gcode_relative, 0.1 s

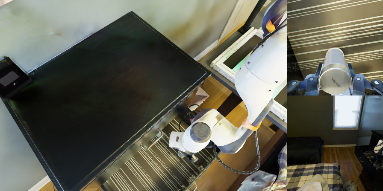R 581 5 -329, -1 2 -100, -16 -99 -2, 44. Camera 831 -2 616, -29 -34 -89, -75 66 -1

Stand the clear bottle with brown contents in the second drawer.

G91 G1 X-0.2 Y0.3 Z-2.9 A0.0 B0.0 C0.0 S4.1
